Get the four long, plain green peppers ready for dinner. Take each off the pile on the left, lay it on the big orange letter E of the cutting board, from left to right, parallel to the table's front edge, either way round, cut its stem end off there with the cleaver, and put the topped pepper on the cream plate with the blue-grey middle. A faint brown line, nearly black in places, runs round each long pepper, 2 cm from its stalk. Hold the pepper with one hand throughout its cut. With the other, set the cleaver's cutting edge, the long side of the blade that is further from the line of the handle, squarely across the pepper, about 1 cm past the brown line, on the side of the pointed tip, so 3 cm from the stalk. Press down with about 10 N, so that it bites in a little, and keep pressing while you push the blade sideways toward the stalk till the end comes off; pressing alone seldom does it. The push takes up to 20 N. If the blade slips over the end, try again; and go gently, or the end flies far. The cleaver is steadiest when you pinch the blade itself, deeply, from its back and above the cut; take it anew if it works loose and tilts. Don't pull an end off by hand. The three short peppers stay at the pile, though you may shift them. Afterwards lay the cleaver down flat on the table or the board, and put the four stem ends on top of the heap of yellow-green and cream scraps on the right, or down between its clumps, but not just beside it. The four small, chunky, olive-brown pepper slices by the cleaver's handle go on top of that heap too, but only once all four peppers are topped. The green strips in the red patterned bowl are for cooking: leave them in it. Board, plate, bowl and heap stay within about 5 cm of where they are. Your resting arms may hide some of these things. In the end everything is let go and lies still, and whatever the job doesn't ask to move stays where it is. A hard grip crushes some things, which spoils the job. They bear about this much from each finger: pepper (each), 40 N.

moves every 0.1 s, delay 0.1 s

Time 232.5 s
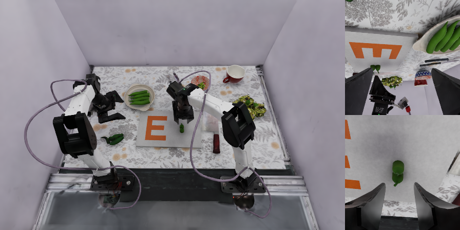C558 R509713376498597524600501507044 L431699385527595513479492598093

R498512501500501497500
R498510501
R498505501
hold
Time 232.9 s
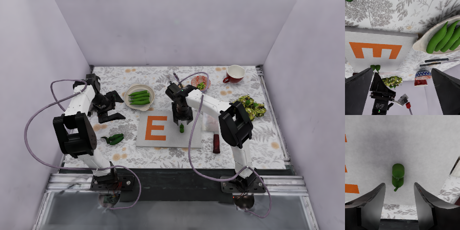C558 R509716376500597523600498506044 L431699385527595513479492598093

R500498502
R500498502
hold
hold
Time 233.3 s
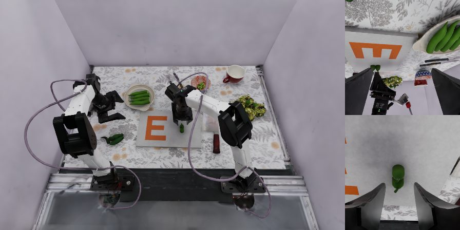C558 R509717376501597524600498506044 L431699385527595513479492598093

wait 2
R499507501
R499515500
R499523500
R500530498
R503529495
R503523495
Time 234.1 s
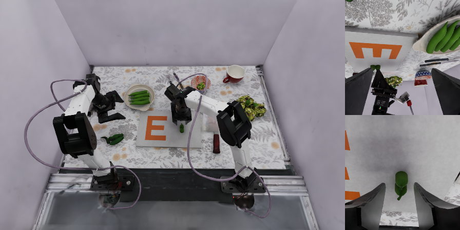C558 R507720378499597525600499506044 L431699385527595513479492598093

R503515495
R503510495
R504510494
R505510493498499498500
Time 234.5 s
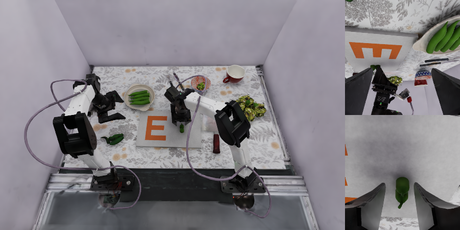C558 R507722379499597526600500506044 L431699385527595513479492598093

R506510492497499498494
R505509493497499498494
R503504496499499499488
R501502498499500500488
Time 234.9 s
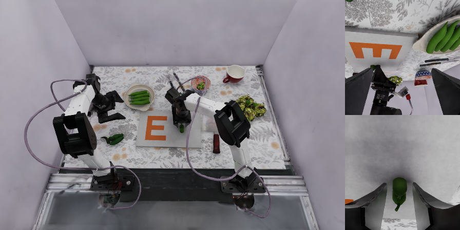C558 R508724377500597524600498506038 L431699385527595513479492598093

R500501498499500500488
R499500499500500500488
R499499499500500500488
R499499499500500500488
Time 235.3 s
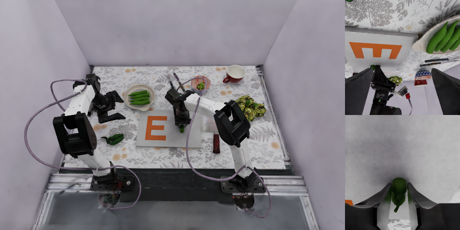C558 R508725377500597524600498506023 L431699385527595513479492598093

R500499500500500500488
R500499500500500500494
R500499500500500500494
R500490500500500500494
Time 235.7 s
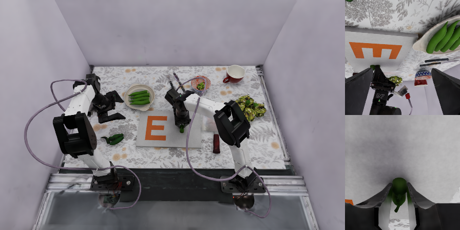C558 R508725376500597524600498506021 L431699385527595513479492598093

R500481500500500500504
R500472501
R499464502
R498469502
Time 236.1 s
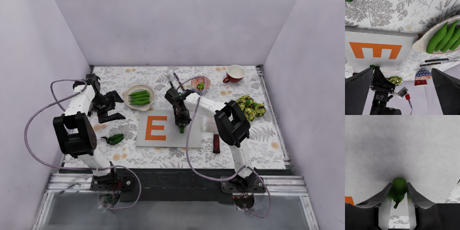C558 R508723376501597523600497506021 L431699385527595513479492598093

R500477500
R502483499
R500484501
R499484502
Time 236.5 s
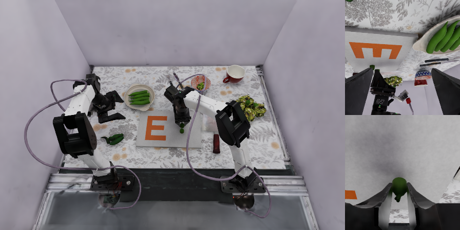C558 R508720376502598522600496506021 L431699385527595513479492598093

R498485503502500502500
R498487503502500502500
R499490502
R500495501
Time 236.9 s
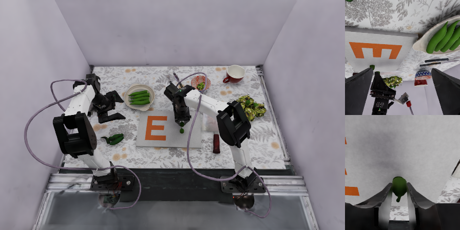C558 R508717376501597523600497506021 L431699385527595513479492598093

hold
R500502501
R500502501
R500503501
R500502501
R500502501
R500502500
R499502500
R499502500
R500502500
R514498504500502500500
R528493507501505500500
R534491507501506500500
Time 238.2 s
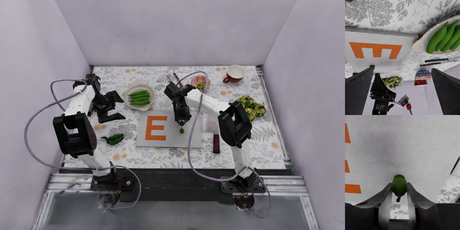C558 R508715377501597524600498506021 L431699385527595513479492598093

R544488509502507500500
R545486509502506500500
R542490507502505499500
R543493507501505499500
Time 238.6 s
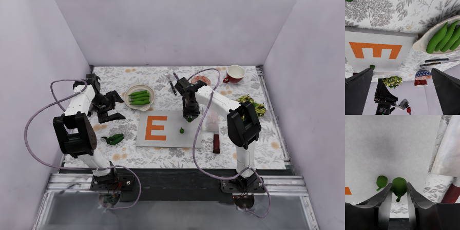C558 R520711380502597525600499497021 L431699385527595513479492598093

R545495506501505499500
R545497506501505498500
R547497507501505499500
R546498508502505499500
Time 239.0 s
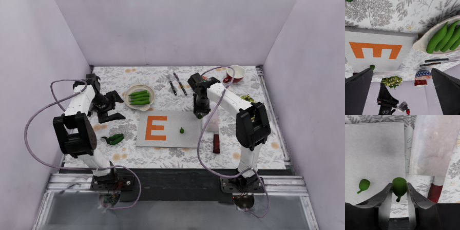C558 R533708383504596526599498489021 L431699385527595513479492598093

R546500507502504499500
R546501507502504499500
R545501508502504500500
R544501509502504500500
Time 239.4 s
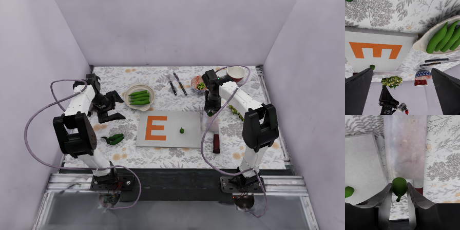C558 R547707385507596527598498482022 L431699385527595513479492598093

R544502509502504500500
R544502508502504500500
R542502507502503501500
R543502507502503501500
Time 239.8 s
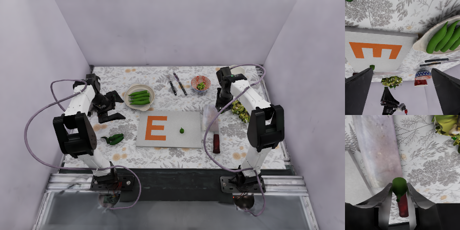C558 R562706388510595528597497474022 L431699385527595513479492598093

R543502508502503501500
R541502508502503501500
R541501509502503501500
R541501510502503501500
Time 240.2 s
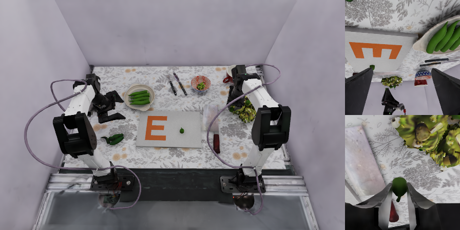C558 R576706390512595528594497467022 L431699385527595513479492598093

R541501513503503501500
R539503516503503501500
R535507516502503501500
R529510514501502501500
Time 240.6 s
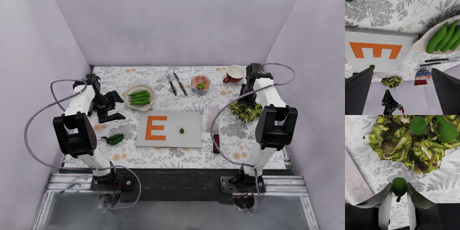C558 R589704392515594529592498461022 L431699385527595513479492598093

R522510512
R517512511
R513513511
R510515510
